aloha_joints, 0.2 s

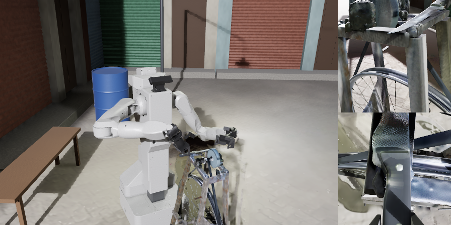R joints -89 -44 85 97 -39 -43 64, 592 -26 968, -3 52 -86, 100 6 0, 21. L joints -5 34 16 -115 34 26 56, 523 280 933, 55 -83 -6, -83 -55 0, 89. Torso joints -482. Base. Head 0 41. Camera 2032 -818 1840, -85 40 -34, 42 91 0
[-0.091, 0.593, 0.282, -2.001, 0.599, 0.449, 0.984, 0.99, -1.558, -0.765, 1.486, 1.687, -0.684, -0.758, 1.110, 0.24, -0.482, 0.000, 0.000, 0.000, 0.000, 0.714]

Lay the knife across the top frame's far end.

[-0.091, 0.593, 0.282, -2.001, 0.599, 0.449, 0.984, 0.99, -1.558, -0.765, 1.486, 1.687, -0.684, -0.758, 1.109, 0.00, -0.482, 0.000, 0.000, 0.000, 0.000, 0.714]
